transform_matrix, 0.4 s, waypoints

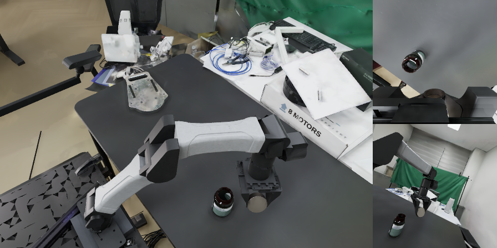R 366 -266 176, -2 -7 -100, 79 -61 3, 51. Camera 28 -381 862, 40 51 -76, 79 -62 0
matrix: 0.610 0.793 -0.019 0.366 0.790 -0.609 -0.075 -0.266 -0.071 0.030 -0.997 0.176; gripper: 0.051

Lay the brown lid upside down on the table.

matrix: 0.684 0.664 0.302 0.376 0.602 -0.747 0.282 -0.297 0.413 -0.011 -0.911 0.127; gripper: 0.010
